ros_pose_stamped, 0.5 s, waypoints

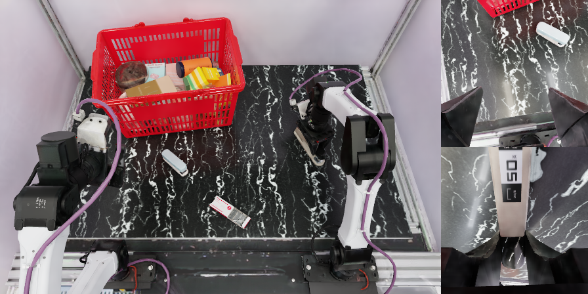R 372 -289 35, -1 0 -100, 42 -91 0, 27. L 195 299 273, 78 -9 -62, -18 -98 -9, 84. Camera -170 13 957, 51 1 -86, 0 -100 -1
right_pose: {position: {x: 0.3716, y: -0.2893, z: 0.0346}, orientation: {x: 0.977, y: 0.213, z: -0.004, w: 0.001}}
right_gripper: {position: 0.0273}
left_pose: {position: {x: 0.1949, y: 0.2992, z: 0.2726}, orientation: {x: 0.893, y: -0.103, z: 0.437, w: 0.000}}
left_gripper: {position: 0.0843}

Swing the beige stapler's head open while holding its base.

right_pose: {position: {x: 0.3616, y: -0.2643, z: 0.0546}, orientation: {x: 0.994, y: 0.106, z: -0.002, w: -0.002}}
right_gripper: {position: 0.0208}
left_pose: {position: {x: 0.1950, y: 0.2292, z: 0.2326}, orientation: {x: 0.864, y: -0.178, z: 0.465, w: 0.071}}
left_gripper: {position: 0.0600}
